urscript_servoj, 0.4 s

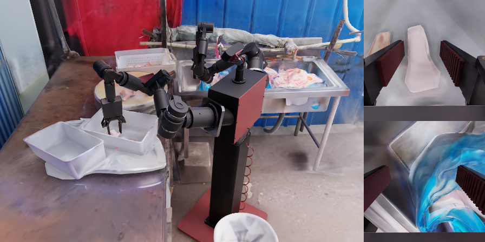R joints -26 101 157 -113 -64 131 -67, 443 -420 -30, -2 1 -100, 3 -100 -1, 86. L joints -23 104 -153 -109 109 131 105, 386 454 18, 15 -9 -98, -51 -86 0, 51. Camera -680 1331 1002, 48 -67 -56, -81 -59 0
servoj([-0.4617, 1.7545, 2.7405, -1.9655, -1.1106, 2.2924, -1.1636]) # right
rq_move(0) # right
servoj([-0.3993, 1.8209, -2.6625, -1.9022, 1.9022, 2.2845, 1.8283]) # left
rq_move(102) # left

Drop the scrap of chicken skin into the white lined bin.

servoj([-0.3824, 1.8131, -2.6422, -1.8959, 1.8903, 2.3061, 1.8282]) # left
rq_move(220) # left
